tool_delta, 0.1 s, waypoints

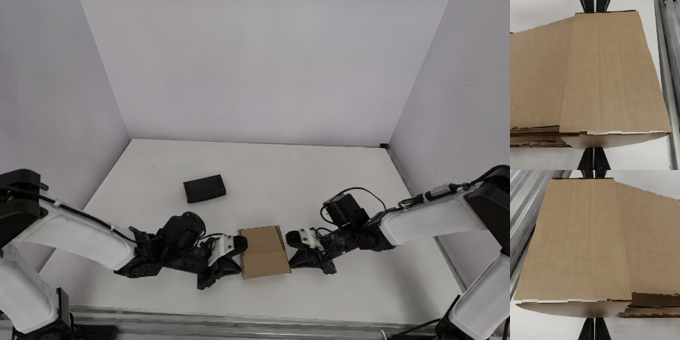R 106 618 349, -80 59 -11, -13 1 99, 0. L -38 614 331, 79 60 12, 15 0 -99, 0. Camera 675, 1 66 75, 100 -1 0

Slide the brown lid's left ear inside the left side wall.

R502501501500500500500 L501500502500500500500
